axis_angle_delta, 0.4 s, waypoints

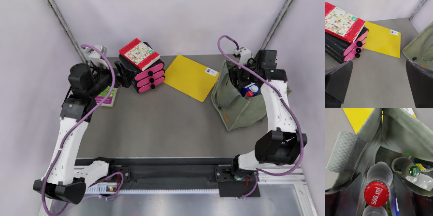R 374 -289 242, 63 38 -67, 49 -87 -3, 54. L 318 180 394, 86 -49 -16, -42 -85 32, 86. Camera -172 13 959, 49 3 -87, 0 -100 -4

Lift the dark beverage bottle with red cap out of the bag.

right position: 0.0 -0.1 -0.2; rotation: 0.01 -0.97 -0.26 2.0; gripper: 5.4
left position: 0.1 0.2 0.0; rotation: -0.05 0.09 0.99 0.8
